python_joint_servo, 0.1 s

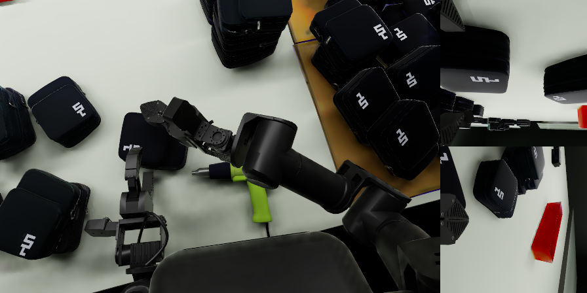R joints -19 -19 47 -120 -29 47 -6, 436 152 115, 55 71 -43, 80 -60 2, 0. L joints 26 42 -50 -136 93 -60 16, 331 183 63, 91 -7 -40, 40 -2 92, 107. Camera 155 8 777, 23 -3 -97, -14 -99 0
right.servo_j([-0.329, -0.336, 0.827, -2.098, -0.513, 0.824, -0.111])
right.gripper.move(0.000)
left.servo_j([0.463, 0.735, -0.881, -2.375, 1.622, -1.053, 0.279])
left.gripper.move(0.107)

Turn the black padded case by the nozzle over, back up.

right.servo_j([-0.306, -0.345, 0.822, -2.098, -0.522, 0.812, -0.126])
left.servo_j([0.470, 0.729, -0.871, -2.373, 1.621, -1.050, 0.276])
left.gripper.move(0.108)
